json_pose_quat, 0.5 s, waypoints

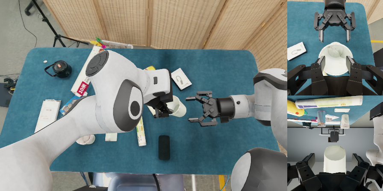R 443 -201 226, -8 98 -17, -100 -8 0, 76. L 434 -110 298, 4 -58 -82, -100 -8 0, 44. Camera 232 -36 865, 37 3 -93, 8 -100 0
{"right": {"position": [0.443, -0.201, 0.226], "rotation": [0.435, -0.562, 0.518, 0.476], "gripper": 0.076}, "left": {"position": [0.434, -0.110, 0.298], "rotation": [0.206, 0.700, -0.647, 0.222], "gripper": 0.044}}

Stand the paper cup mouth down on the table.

{"right": {"position": [0.438, -0.155, 0.220], "rotation": [0.435, -0.562, 0.519, 0.476]}, "left": {"gripper": 0.045}}
